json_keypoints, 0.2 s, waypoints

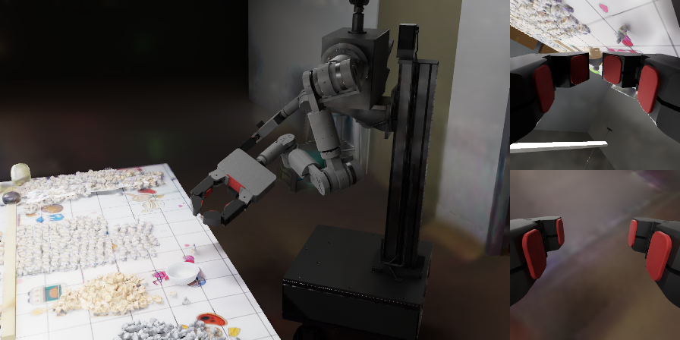R 701 -419 -40, 74 -3 -68, 1 -100 5, 106. L 411 643 98, 35 87 -34, -90 20 -39, 3. Base. Head 52 37. Camera -340 2122 855, 33 -88 -34, -93 -36 0
{"right": {"points": [612.2, -416.2, 41.2, 700.1, -356.5, -42.9, 701.0, -482.3, -37.0]}, "left": {"points": [369.4, 538.4, 139.1, 400.9, 645.5, 93.8, 421.3, 640.9, 102.6]}, "base": [0.0, 0.0, 0.000], "head": [0.900, 0.647]}

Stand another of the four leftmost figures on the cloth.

{"right": {"points": [612.3, -416.1, 41.4, 700.0, -356.5, -42.9, 700.9, -482.3, -36.8]}, "left": {"points": [361.5, 536.7, 114.3, 399.6, 647.1, 84.7, 417.8, 640.1, 89.1]}, "head": [0.898, 0.648]}
